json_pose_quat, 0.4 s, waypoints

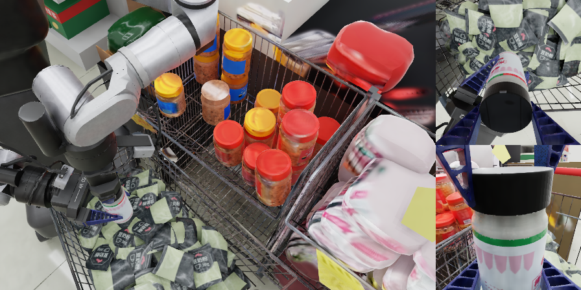R 315 180 213, 50 87 -4, 87 -50 0, 55. L 308 169 292, -1 0 -100, 100 5 -1, 54. Camera 700 262 1001, -50 19 -84, 35 94 1
{"right": {"position": [0.315, 0.180, 0.213], "rotation": [0.346, -0.624, -0.362, -0.600], "gripper": 0.055}, "left": {"position": [0.308, 0.169, 0.292], "rotation": [0.002, -0.690, -0.723, 0.005], "gripper": 0.054}}

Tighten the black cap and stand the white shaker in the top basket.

{"right": {"rotation": [0.347, -0.623, -0.361, -0.600], "gripper": 0.013}, "left": {"position": [0.308, 0.168, 0.288], "rotation": [0.002, -0.694, -0.720, 0.005], "gripper": 0.050}}
